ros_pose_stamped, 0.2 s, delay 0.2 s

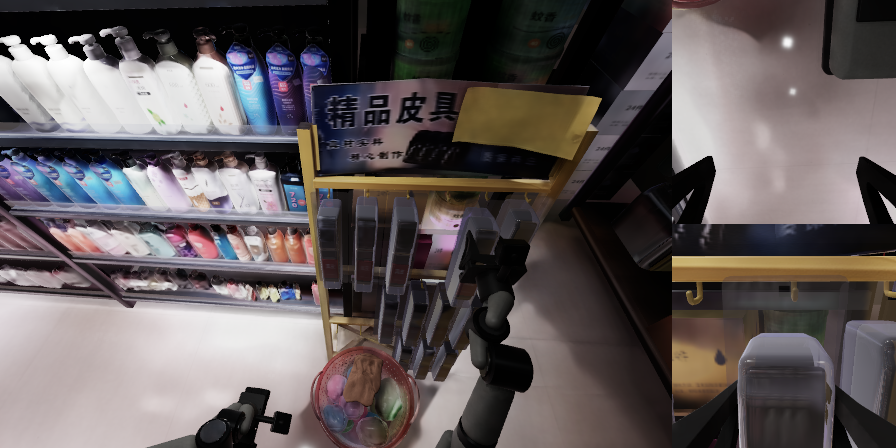R 678 -320 1003, 100 4 6, 4 -100 0, 49. L 349 172 559, 0 -1 -100, -100 3 0, 90. Base. Camera 269 -92 1511, 63 11 -77, 13 -99 -4
right_pose: {position: {x: 0.6776, y: -0.3200, z: 1.0026}, orientation: {x: -0.687, y: -0.012, z: -0.726, w: 0.016}}
right_gripper: {position: 0.0489}
left_pose: {position: {x: 0.3492, y: 0.1720, z: 0.5588}, orientation: {x: 0.698, y: -0.716, z: 0.006, w: 0.004}}
left_gripper: {position: 0.0897}
base: {forward: 0.0000, left: 0.0000, turn_left: 0.000}

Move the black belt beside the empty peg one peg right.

right_pose: {position: {x: 0.6824, y: -0.3247, z: 1.0035}, orientation: {x: -0.686, y: -0.011, z: -0.728, w: 0.017}}
right_gripper: {position: 0.0377}
base: {forward: 0.0000, left: 0.0000, turn_left: -0.001}
